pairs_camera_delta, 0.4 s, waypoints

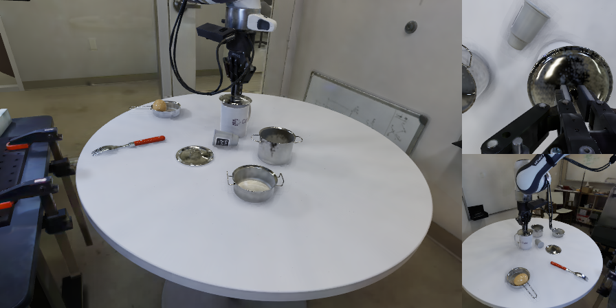R 16 -179 807, -7 87 49, -54 -45 71, 14. Camera 393, 6 -85 -52

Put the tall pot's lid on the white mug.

position x=+0 y=+2 z=+0 rotation rx=+0.8 ry=-0.3 rz=-1.1 grip=-14
